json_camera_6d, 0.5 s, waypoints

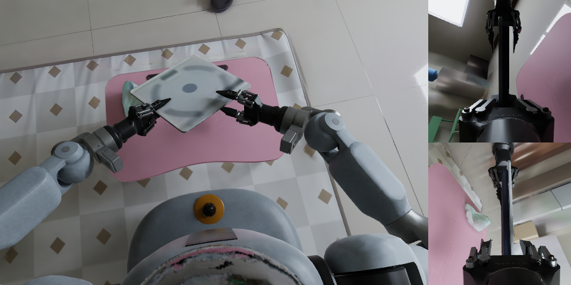R 16 -118 892, -88 -31 35, -6 -67 -74, 53. L -128 -112 893, 72 -54 43, 6 67 74, 16. Camera 1015, 0 -31 -95
{"right": {"position": [0.016, -0.118, 0.892], "rotation": [-0.469, 0.676, -0.568, -0.061, -0.667, -0.743], "gripper": 0.053}, "left": {"position": [-0.128, -0.112, 0.893], "rotation": [0.690, 0.510, -0.514, 0.059, 0.668, 0.742], "gripper": 0.016}}

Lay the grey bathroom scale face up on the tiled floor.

{"right": {"position": [-0.001, -0.125, 0.900], "rotation": [-0.470, 0.676, -0.567, -0.061, -0.666, -0.743], "gripper": 0.044}, "left": {"position": [-0.128, -0.112, 0.893], "rotation": [0.690, 0.510, -0.514, 0.058, 0.668, 0.742], "gripper": 0.000}}
